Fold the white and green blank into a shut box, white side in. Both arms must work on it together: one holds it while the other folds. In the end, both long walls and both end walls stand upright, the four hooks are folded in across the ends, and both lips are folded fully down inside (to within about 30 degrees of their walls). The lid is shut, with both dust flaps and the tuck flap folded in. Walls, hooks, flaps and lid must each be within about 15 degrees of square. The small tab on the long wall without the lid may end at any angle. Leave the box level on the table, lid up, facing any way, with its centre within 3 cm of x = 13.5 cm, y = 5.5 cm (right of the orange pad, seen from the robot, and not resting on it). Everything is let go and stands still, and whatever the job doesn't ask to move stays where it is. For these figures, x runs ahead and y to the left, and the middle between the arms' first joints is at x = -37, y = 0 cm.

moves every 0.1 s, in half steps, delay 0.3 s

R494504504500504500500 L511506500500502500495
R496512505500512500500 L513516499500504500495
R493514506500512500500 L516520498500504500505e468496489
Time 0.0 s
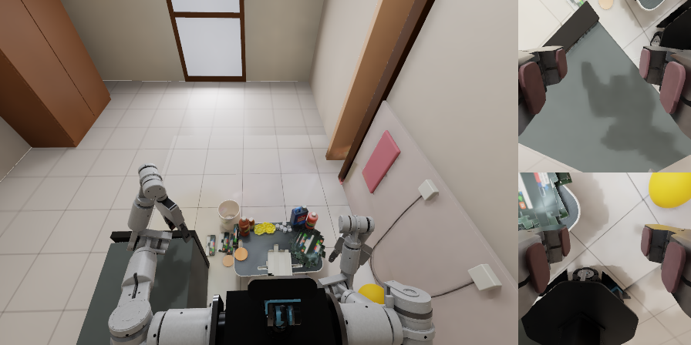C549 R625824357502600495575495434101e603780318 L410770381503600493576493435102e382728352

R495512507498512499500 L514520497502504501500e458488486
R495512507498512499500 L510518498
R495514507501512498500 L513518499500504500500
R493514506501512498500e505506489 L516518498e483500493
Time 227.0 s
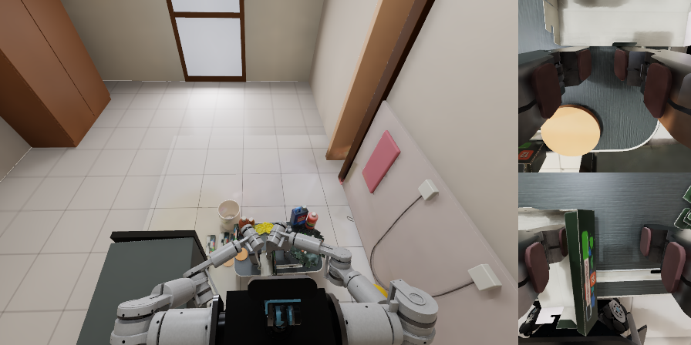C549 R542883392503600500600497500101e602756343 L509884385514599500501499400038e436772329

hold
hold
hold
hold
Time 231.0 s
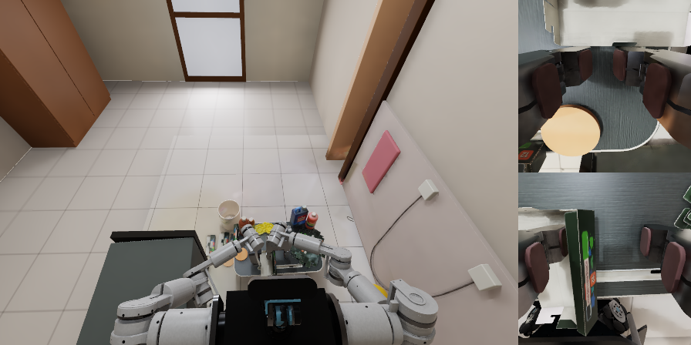C549 R542883392503600500600497500101e602756343 L509884385514599500501499400039e436772329

hold
hold
hold
hold
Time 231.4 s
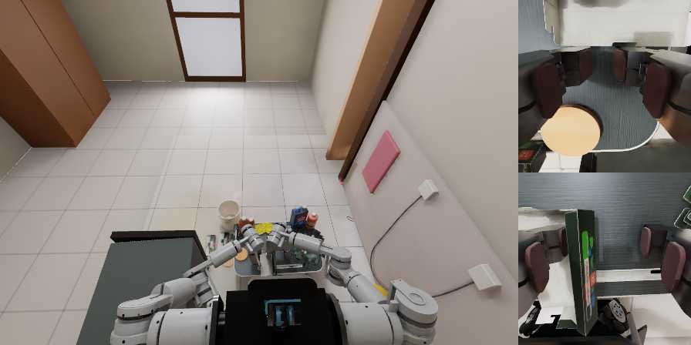C549 R542883392503600500600497500101e602756343 L509884385514599500501499400038e436772329

hold
hold
hold
hold
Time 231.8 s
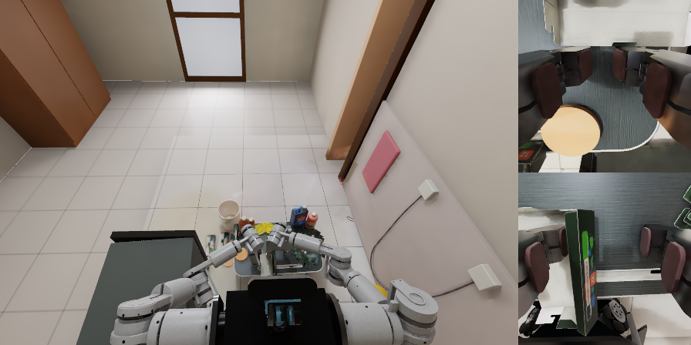C549 R542883392503600500600497500101e602756343 L509884385514599500501499400038e436772329

hold
hold
hold
hold
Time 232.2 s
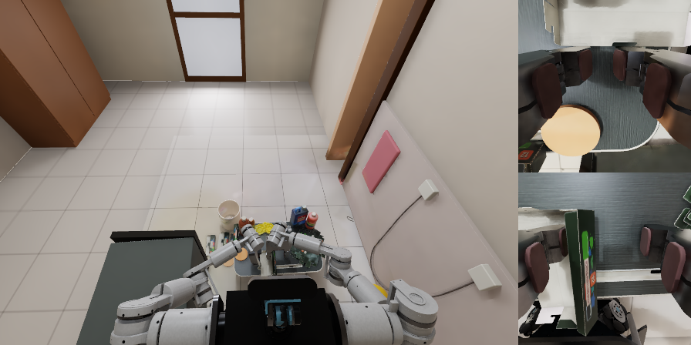C549 R542883392503600500600497500101e602756343 L509884385514599500501499400038e436772329

hold
hold
hold
hold
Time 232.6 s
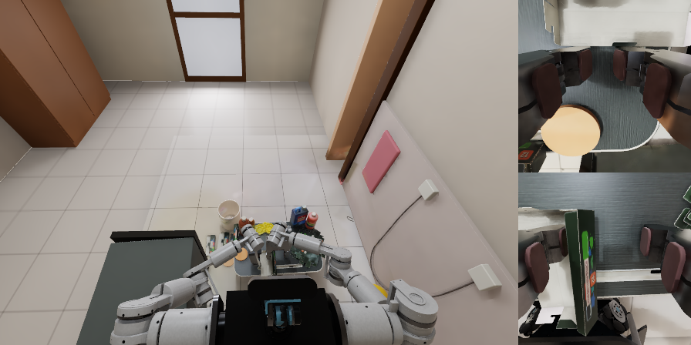C549 R542883392503600500600497500101e602756343 L509884385514599500501499400038e436772329

hold
hold
hold
hold
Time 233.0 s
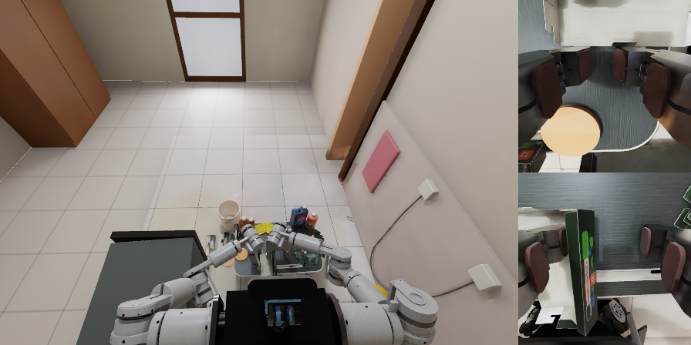C549 R542883392503600500600497500101e602756343 L509884385514599500501499400037e436772329

hold
hold
hold
hold
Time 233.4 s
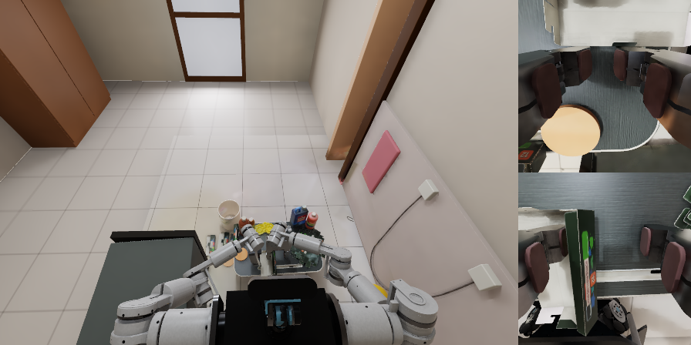C549 R542883392503600500600497500101e602756343 L509884385514599500501499400036e436772329

hold
hold
hold
hold
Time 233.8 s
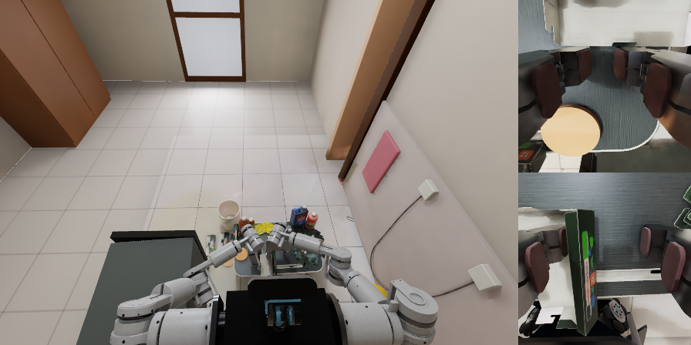C549 R542883392503600500600497500101e602756343 L509884385514599500501499400036e436772329

hold
hold
hold
hold
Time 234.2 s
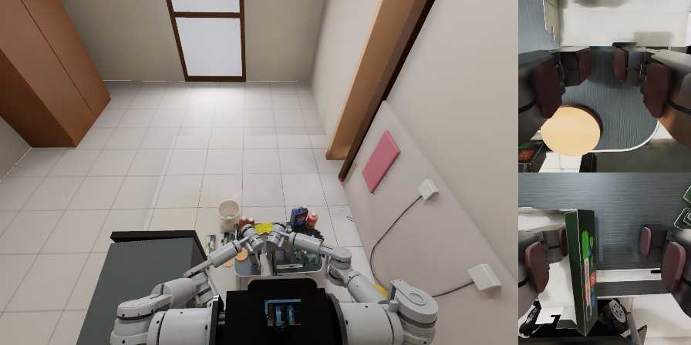C549 R542883392503600500600497500101e602756343 L509884385514599500501499400037e436772329

hold
hold
L502502501501500498500
L504502500502502496500
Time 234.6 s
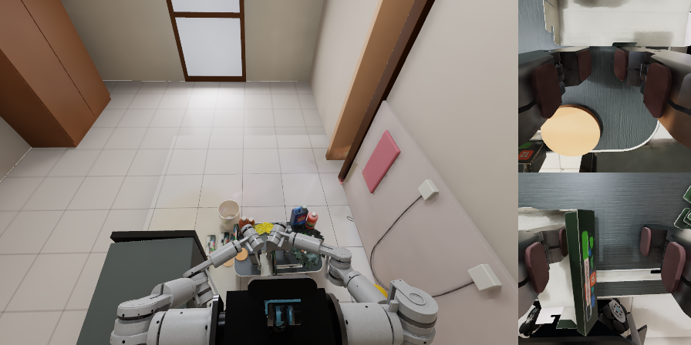C549 R542883392503600500600497500101e602756343 L509884385514599500501499400037e436772329

L503500499500502496500
L502496501
L502492501500500496500
L504492500
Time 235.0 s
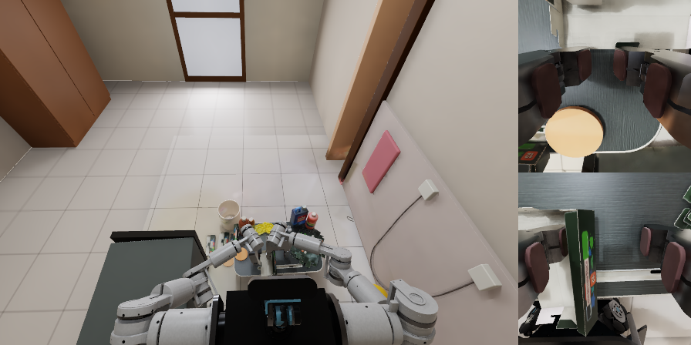C549 R542883392503600500600497500101e602756343 L510883386516599500500500400039e435772329

L502492501502498496500
L504492502500500496500
L504492500500500496500
L504492502500500496500
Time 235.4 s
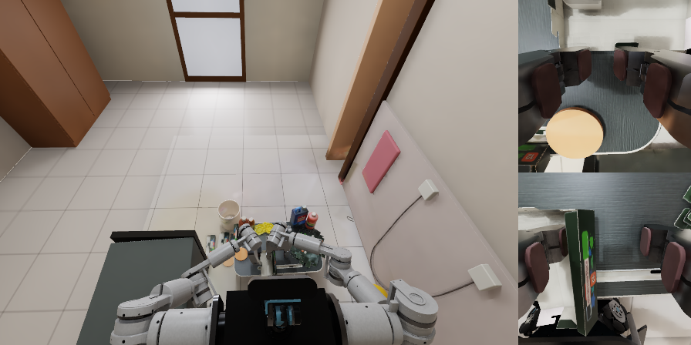C549 R542883392504600500600496500101e602756343 L511881386519598501501500400039e433773328

L504492500500500496500
L504492500502500494500
L507494499
L504494500500500496500e487498505
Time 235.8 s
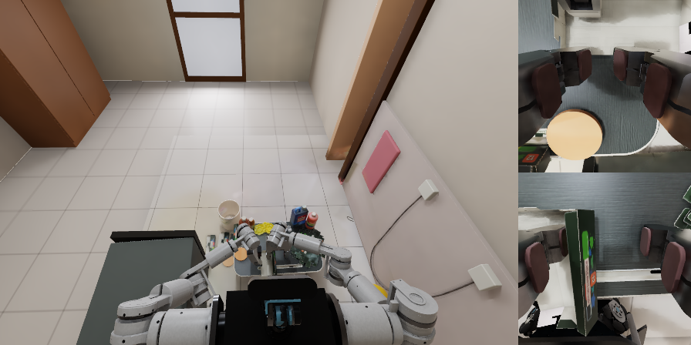C549 R542883392504600500600496500101e602756343 L512880386522598500501500400039e431774327

L506496502e488496508
L497500501
hold
hold
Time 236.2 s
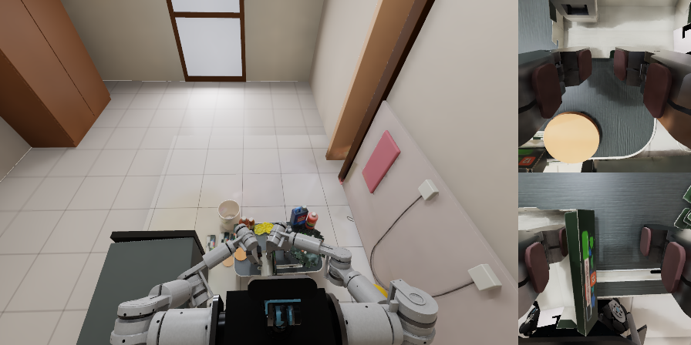C549 R542883392504600500600496500101e602756343 L513879385525597500501500400039e429774327

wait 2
L493498501499500502500
L485498500500500504500
L483498499500500504500
L485498500500500504500
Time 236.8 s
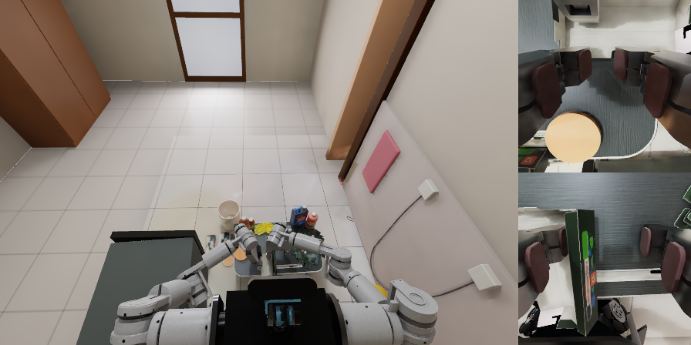C549 R542883392504600500600496500101e602756343 L512878386525597500501500400039e428774327

L487498501
L491498501
L496504500499500502500
L498510499498500504500
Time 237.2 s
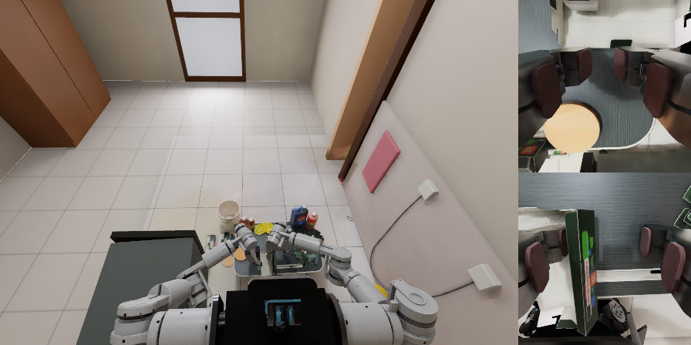C549 R542883392504600500600496500101e602756343 L509878385522598500501500400039e428774328

L496512498
L500508500501500503500
L500508500
L500506500
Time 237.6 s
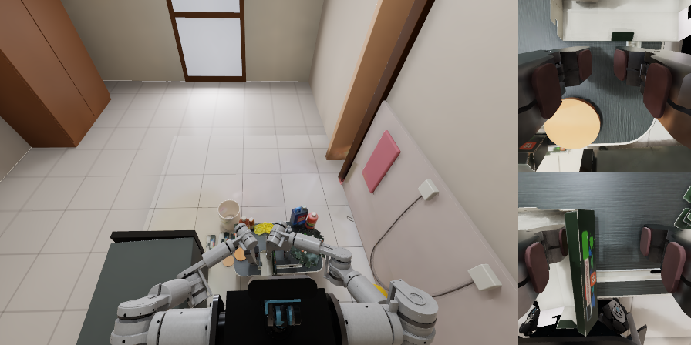C549 R542883392504600500600496500101e602756343 L508880385520598499501499400039e428774328

L498506499499500502500
L500506500
L500506500501500503500
L500504500
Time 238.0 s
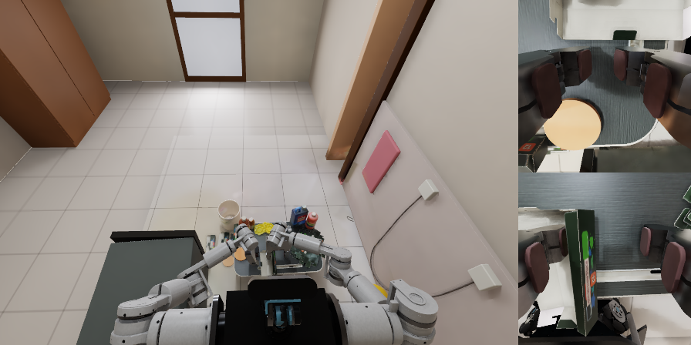C549 R542883392504600500600496500101e602756343 L507881385518598500501500400039e429773328

L501504498
L500504500
L500504500
hold
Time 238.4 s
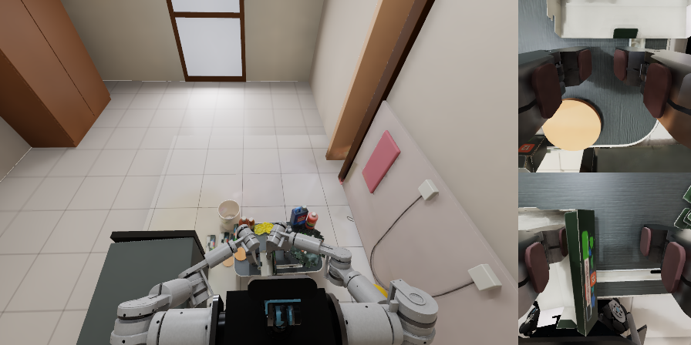C549 R542883392504600500600496500101e602756343 L507882386517599500501500400039e430773328

L502504501
L502504501e513498499
L503502499
L504502500
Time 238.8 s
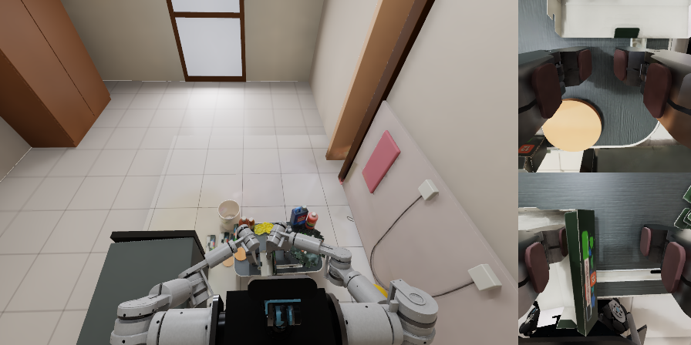C549 R542883392504600500600496500101e602756343 L507883386517599500502500400039e430773328

L503504499
L503504499
hold
hold
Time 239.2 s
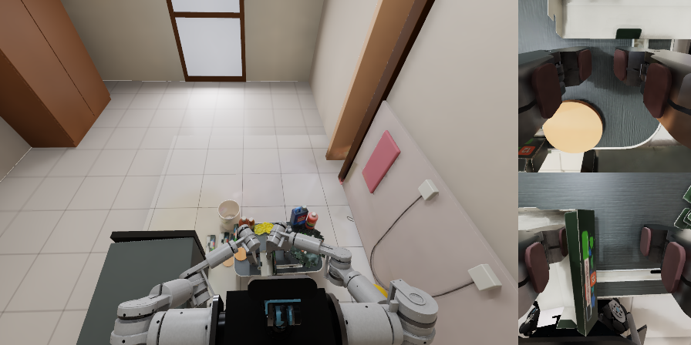C549 R542883392504600500600496500101e602756343 L508883386517599501502501400039e431773328

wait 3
L502500501
L504500500
hold
L504500502
L506500502
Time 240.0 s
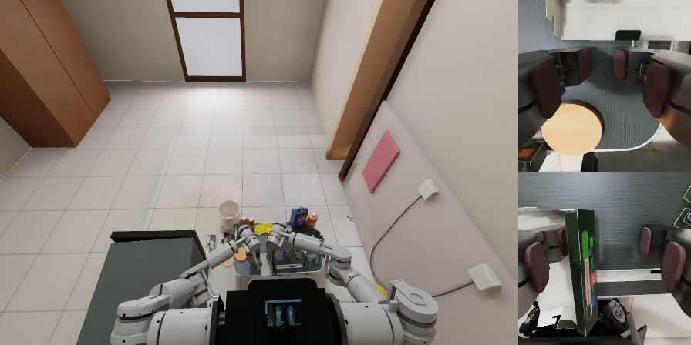C549 R542883392504600500600496500101e602756343 L508883386517599501501500400039e432773328

L504500500
L503500499
L504500500
L504500500
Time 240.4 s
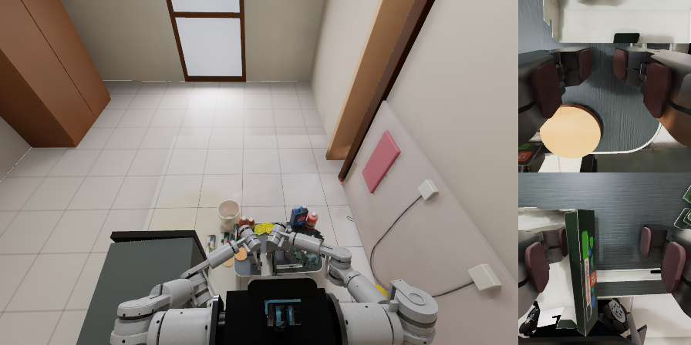C549 R542883392504600500600496500101e602756343 L509884386517599500501500400039e432773328

L504500502
L500500500
L500500500
hold
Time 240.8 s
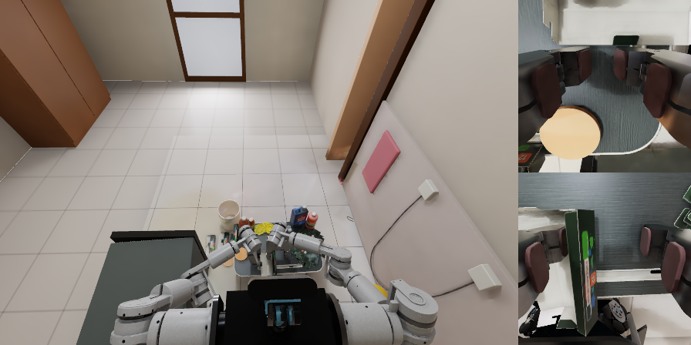C549 R542883392504600500600496500101e602756343 L509884385517599500501500400039e433773328

L500500500
hold
L500498500
L502496501
L504494500
L504492500
L504492500
L504490500
L504490500499500497500
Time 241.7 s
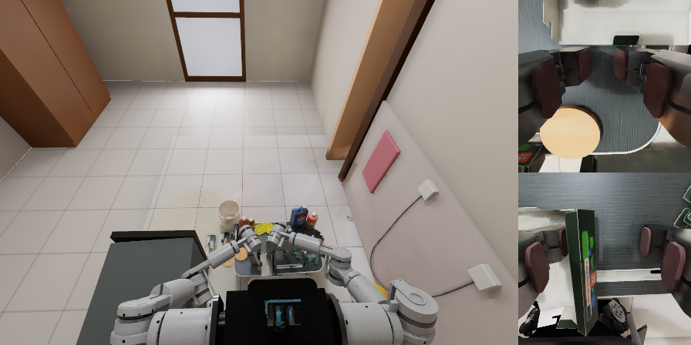C549 R542883392504600500600496500101e602756343 L509884385516599500501500400039e433773328

L506490501
L506492501500500496500
L506492501501500494500
L506492501501500494500
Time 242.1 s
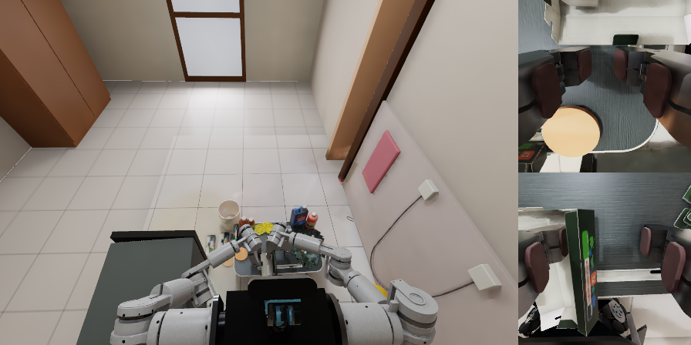C549 R542883392504600500600496500101e602756343 L510882385517598500501499400039e433773328

L507494499501500494500
L504496500501500494500
L503498499
L503500499499500497500
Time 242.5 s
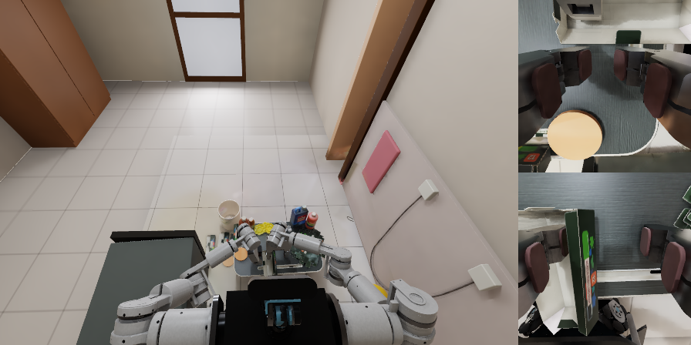C549 R542883392504600500600496500101e602756343 L513879386522598501501500400039e431773328

L504498500500500496500
hold
hold
hold
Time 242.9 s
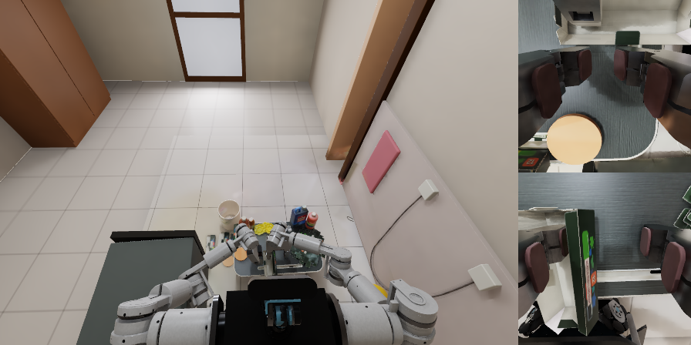C549 R542883392504600500600496500101e602756343 L514878386526597501502500400039e430774327

hold
hold
L504500500501500498500
L507500499500498496500
L507498499
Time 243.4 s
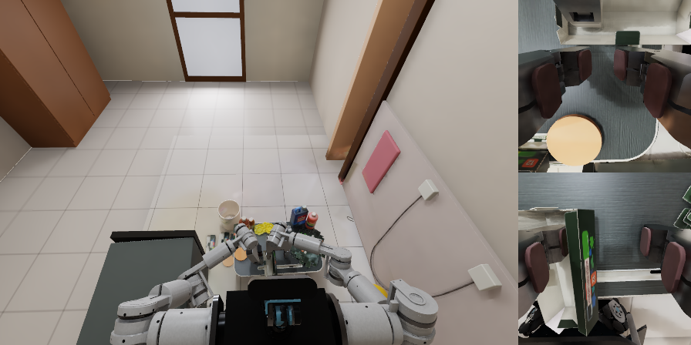C549 R542883392504600500600496500101e602756343 L514878386526597501502500400039e429775327

L504498500500500496500
L504500500
L502500501
L504500502
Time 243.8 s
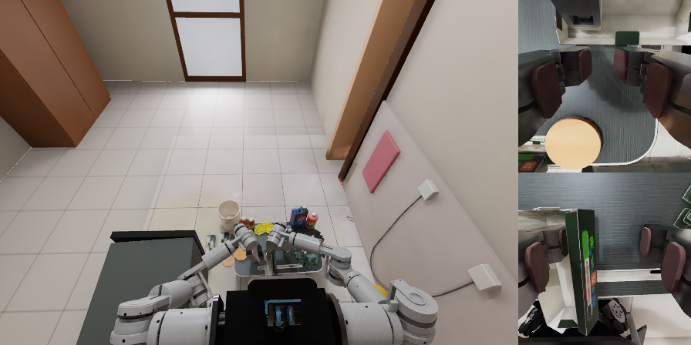C549 R542883392504600500600496500101e602756343 L516878386529596501502500400039e428775326

L504500500501500498500
L504500500e488498503
L504500500e489496506
L503500503501500498500
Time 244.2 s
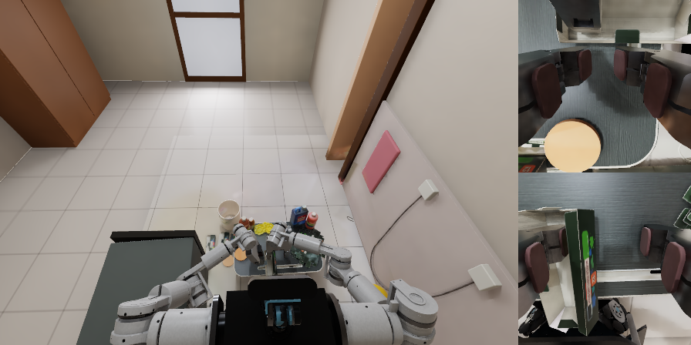C549 R542883392504600500600496500101e602756343 L516878386530596501502500400039e428775326

L504500502
L503500499
L504500500
L504500500
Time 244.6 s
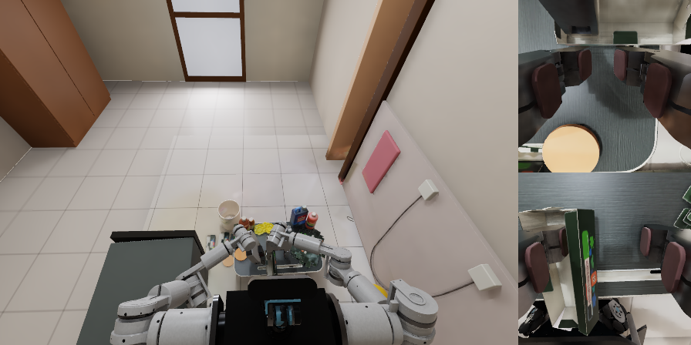C549 R542883392504600500600496500101e602756343 L517878386531595501502500400039e427775326

L504500500
hold
hold
hold
hold
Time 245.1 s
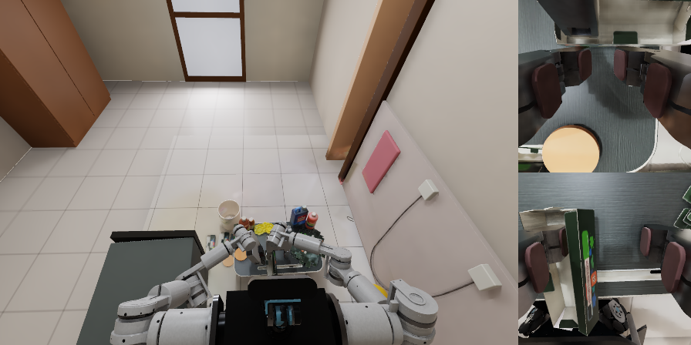C549 R542883392504600500600496500101e602756343 L518878386531595501502500400039e427775326

R498498499 L496500500
R498494499 L489500500
R498492499 L493500501
R497492501
R499484502
R497474501
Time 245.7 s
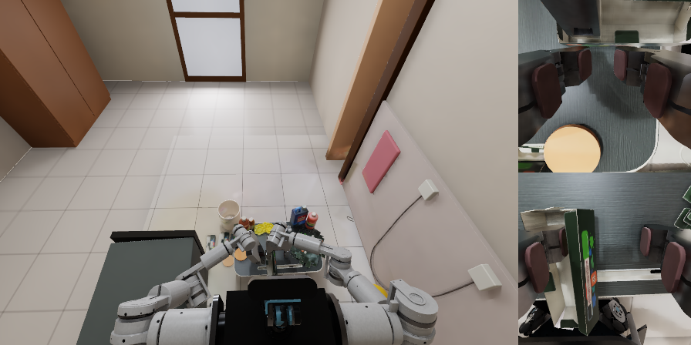C549 R542883392504600500600496500101e602755343 L517878386531595501502500400039e426775326

R497470501
R499472502
R499474502
R499472502
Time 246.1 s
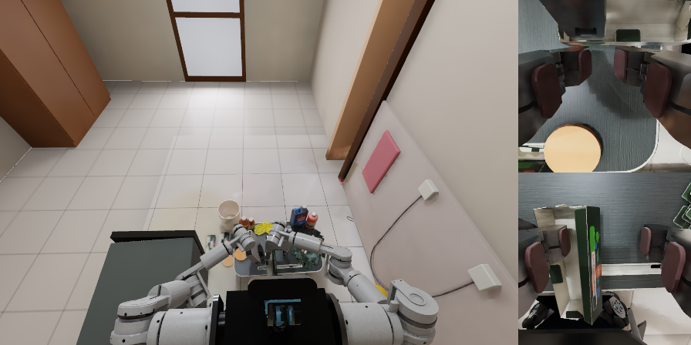C549 R541878391504600500600496501101e602754344 L517878386531595501502500400039e426775326

R498472499
R498472499
R499472502
R499472502
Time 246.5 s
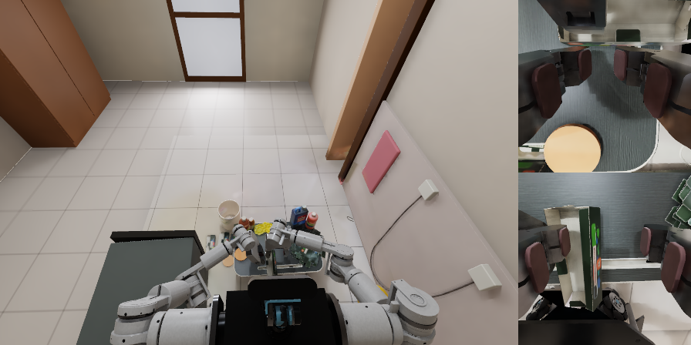C549 R541872391504600500600496501101e604753345 L517878386531595501502500400039e426775326

R509480495501500503488e519512495 L500500496499500502511
R518488488501498503488e534522491 L499502491500500504511
R522492483498498504500 L500504489500500504500
R521490487 L501504487500500504500
